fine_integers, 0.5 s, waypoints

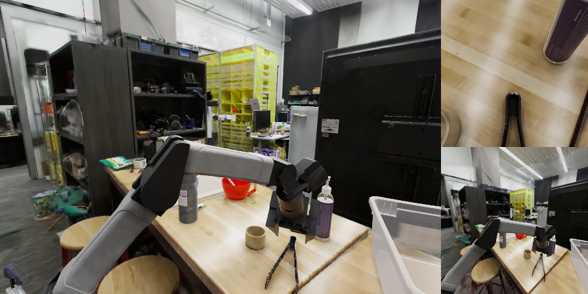R 466 -296 77, 67 7 -74, 10 -99 0, 73. Camera -112 -424 446, 83 52 -20, 53 -85 0
46558,-29559,7689,-28988,-1494,-11124,7322

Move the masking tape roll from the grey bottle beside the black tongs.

49857,-29468,4689,-28910,-1279,-11126,5403
